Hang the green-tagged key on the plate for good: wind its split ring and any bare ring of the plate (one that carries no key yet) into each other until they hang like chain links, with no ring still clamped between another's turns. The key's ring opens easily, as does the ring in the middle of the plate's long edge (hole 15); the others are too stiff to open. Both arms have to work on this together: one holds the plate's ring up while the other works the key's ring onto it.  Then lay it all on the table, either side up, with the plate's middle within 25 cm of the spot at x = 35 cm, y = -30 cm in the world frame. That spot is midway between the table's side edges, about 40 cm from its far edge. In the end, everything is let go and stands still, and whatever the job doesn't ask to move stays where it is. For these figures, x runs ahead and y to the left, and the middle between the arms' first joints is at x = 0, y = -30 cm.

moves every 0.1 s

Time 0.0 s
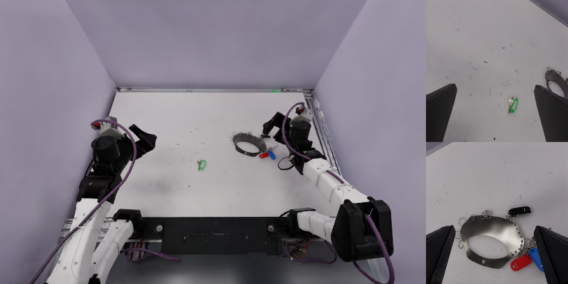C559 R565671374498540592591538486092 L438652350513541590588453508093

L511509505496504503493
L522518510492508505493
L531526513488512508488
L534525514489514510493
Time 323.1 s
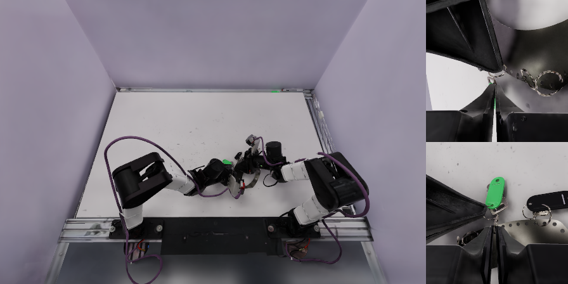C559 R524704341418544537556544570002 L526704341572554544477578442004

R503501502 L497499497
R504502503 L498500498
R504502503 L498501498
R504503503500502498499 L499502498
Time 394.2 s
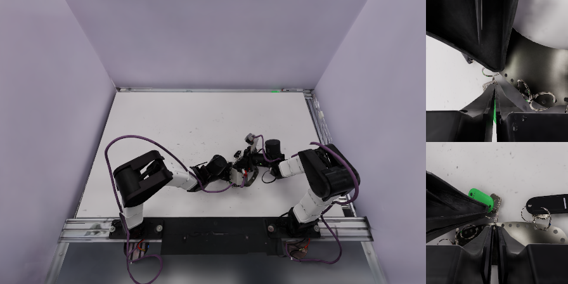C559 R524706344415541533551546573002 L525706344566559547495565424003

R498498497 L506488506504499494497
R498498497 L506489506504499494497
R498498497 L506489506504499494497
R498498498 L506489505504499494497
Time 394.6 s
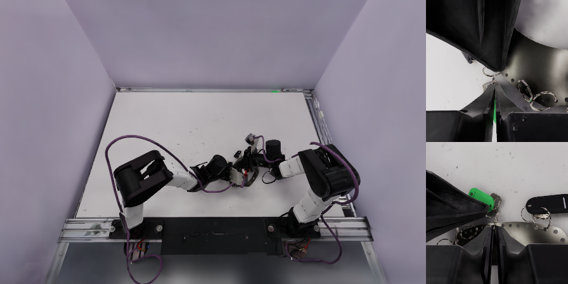C559 R524706343415540534551546573002 L525706345566559547495565424003

R497498498 L506489505504499495497
R497498498 L506489505504499495497
R498498498 L505489505504499495497
R498498498 L505489506504499495497
R498498498 L505489506504499495497
R498498498 L505489506504499495497
R498498498 L506488505504499495497
R498498498 L505489505504499495497
R498498498 L505489505504499495497
R498498498 L505489506504499495497
R498499498 L505489506504499495497
R498499498 L505489505504499495497
R498499498 L506489505504499495497
R498498498 L506489505504499495497
R498498498 L506488505504499494497
R498499498 L507487505504500494497
R498499498 L508487505503500493497
R498499498 L509486504503501493497
R498499499 L510486503503501493497
R498499498 L511486502503502492497
R498499499 L511486502503502492497
R498499499 L511486503503502492497
R499499499 L511486503503502492497
R499499499 L511486502503502492497
R499499499 L511485502503502492497
R499499499 L511485503503502492497
R499499499 L511486503503502492497
R499499499 L511486502503502492497
R499499499 L511485502503502492497
R499499499 L511485502503502492497
R499499499 L511486503503502492497
L511486502503502492497
L511485502503502492497
L511485503503502492497
L511485503503502492497
L511486502503502492497
L511485502503502492497
R498498497500498501499 L510486503503501492497
R497497496499497502499 L510486503504501493497
R496496494499495503499 L509486504504501493497
R495495492499494504499 L509486504504500493497
R494494491499493504499 L508486506504500493497
R493493489499492505499 L508486505504500493497
R494493489499492505499 L507486506504499494497
R494493489498492505499 L507486506504499494497
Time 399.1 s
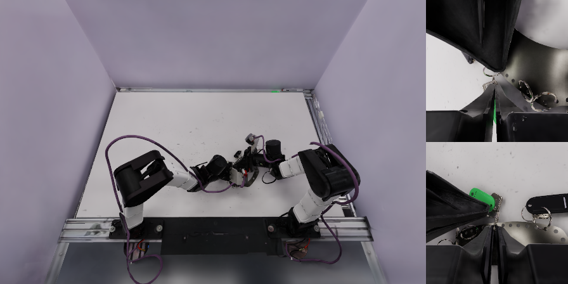C559 R524706343415540534551546573002 L525706345566559547495565424003

R494493489498493505499 L507486506504499494497
R493493489498493505499 L506486506504499494497
R493493490498493505499 L507486506504499494497
R494493490498493505499 L507486506504499494497
R494493490498493505499 L507486506504499494497
R493493490498493505499 L507486506504499494497
R493493490498493505499 L507486506504499494497
R493493490498493505499 L507486506504499494497
R494493490498493505499 L507486506504499494497
R494493490498493505499 L507486506504499494497
R494493490498493505499 L507486506504499494497
R494493490498493505499 L507486506504499494497
R494493490498493505499 L507486506504499494497
R494493490498493505499 L507486506504499494497
R494493490498493505499 L507486506504499494497
R495495493499495504499 L505490504503500495497
R496497495499497502499 L504494501502500497497
R498498498499498501499 L502499499501500498497
R499500500500500500499 L501502497500500500497
R499499500 L500502498
R501501503500501499499 L499502499
R502503505500503498499 L499502500
R502503505500503498499 L499502500
R502502505500503498499 L498501499
R502502505500503498499 L498499498
R502502505500503498499 L497498497
R502502505500503498499 L496496496500499499497
R502502505500503498499 L495495494
R502502505500503498499 L494494493
R503502505500503498499 L495494494
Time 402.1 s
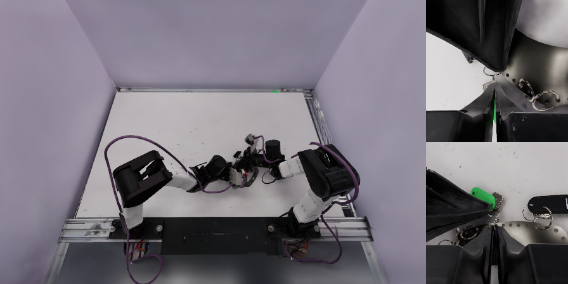C559 R523706343414540533550547573002 L524706344565559547496565424003

R504502506500503498499 L497494495
R505503506501503498499 L498494496
R505503506501503498499 L498494496
R505502506501503498499 L498494496
R505502506501503498499 L498494496
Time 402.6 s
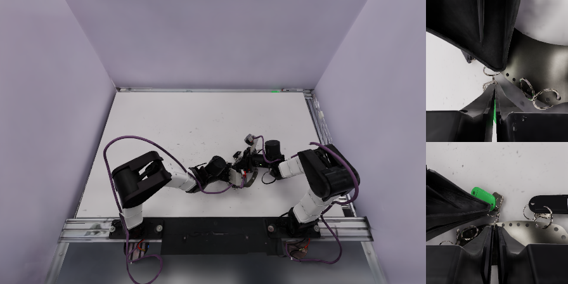C559 R523705342414540531548548573002 L524706343565559547496565424003

R505503508501504497499 L498494498
R505502509502504497499 L499494500
R506502510502505497499 L500495502
R505501510503505497499 L502494503
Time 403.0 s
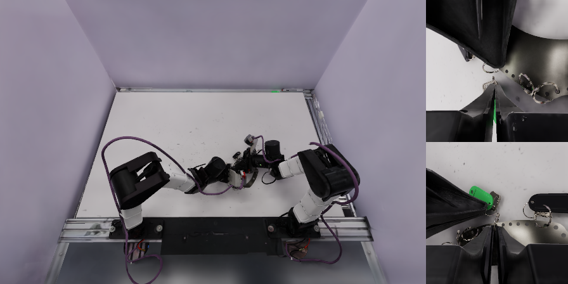C559 R523706341414540530548549573002 L523706342565560546496564423003

R505501510503504497499 L502495503502500498497
R504501508503503498499 L502495503502500498497
R503501507502503498499 L502495503502500498497
R502501503 L502495503502500498497
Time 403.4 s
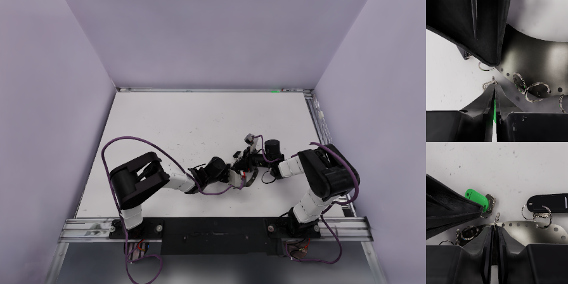C559 R523706343415541532550547572002 L523706342565560546496564423003

L502495503
L502495503
L502495503
L503495503
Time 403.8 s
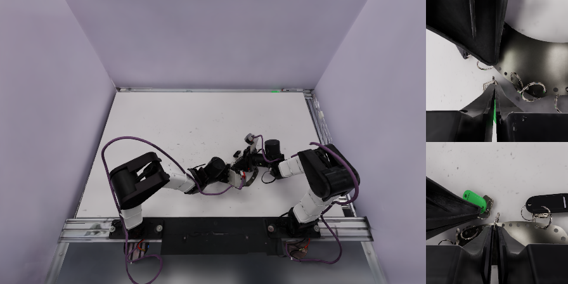C559 R523706344415541534551546572002 L523706342565560547496564424003

L503495502
L503495502
L503495502
L503496502
R500501498 L503496502
L502496502
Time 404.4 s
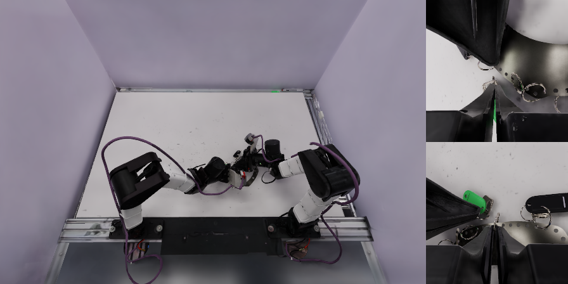C559 R523706344415541534552546572002 L523706342566559547496565424003

L502497502
L502498501
L502498500
L501498501
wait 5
L502500501
L503500501
L504501502
L505501503
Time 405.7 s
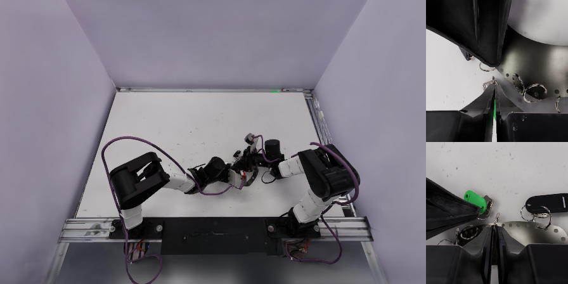C559 R523706344415541534552546572002 L523705343566558547496565424003

L506502503
L506503503
L504505502
L503507502
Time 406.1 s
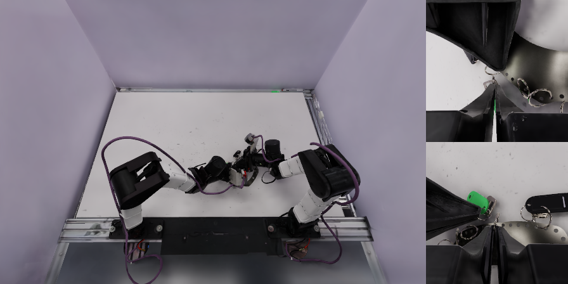C559 R523706344416541534552546572002 L525704343567557548497566425003

L502508501
L502508501
L501509501
L501509501
L501508501
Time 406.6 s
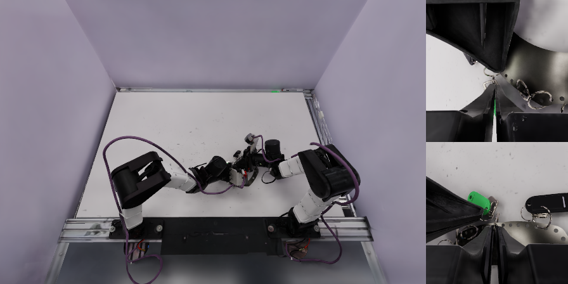C559 R523706344416541534552546572002 L525705343567558547497566425003

L501505501
hold
hold
hold
